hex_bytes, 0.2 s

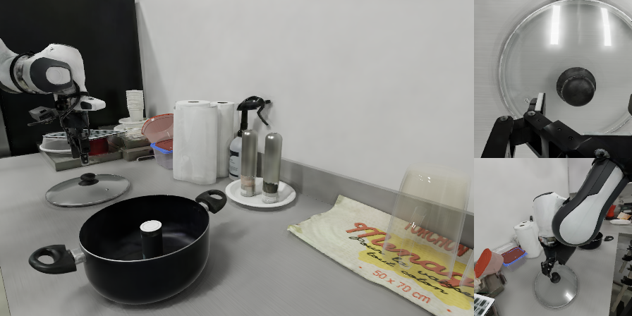R -490 291 837, -2 100 -1, -70 0 72, 84. Camera 397, 1 30 95, 100 -2 0

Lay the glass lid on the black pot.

7FF7FD8048017FF7F6005
